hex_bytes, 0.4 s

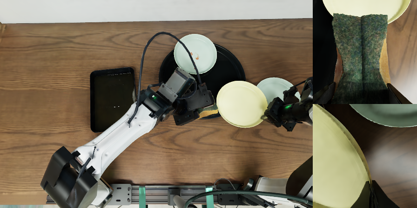R 368 770 221, -28 95 15, 75 31 -58, 3. L 108 699 230, 59 80 15, 26 -1 -97, 48. Camera 866, -2 94 34, 100 2 0

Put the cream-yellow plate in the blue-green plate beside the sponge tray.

9C89D87538128CBA12FFF800800800800800800F3E
